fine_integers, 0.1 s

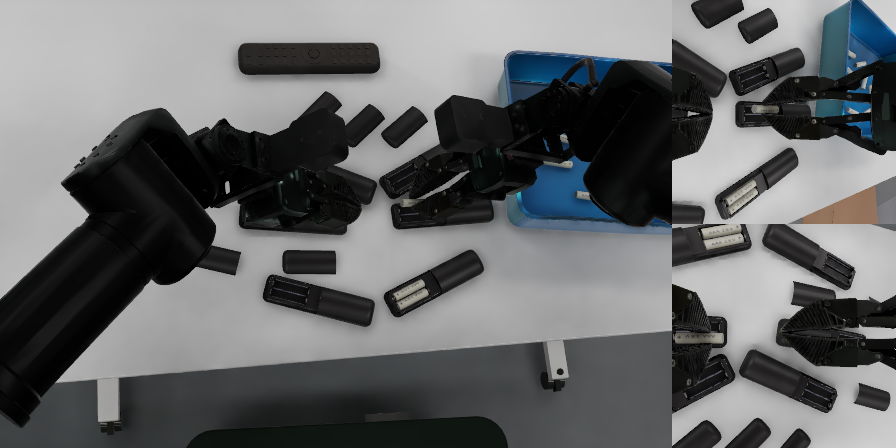R 466 -28 45, -3 44 -90, 100 7 0, 10. L 454 62 52, 5 -73 -69, -100 -7 0, 0. Camera 161 220 872, 31 -16 -94, -6 -99 14
46601,-2753,4480,-18940,-20260,-4337,966,45392,6211,5250,18050,-16907,7792,0

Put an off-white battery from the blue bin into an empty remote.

46674,-2898,3481,-18952,-20253,-4328,342,45365,6222,5262,18039,-16918,7799,0
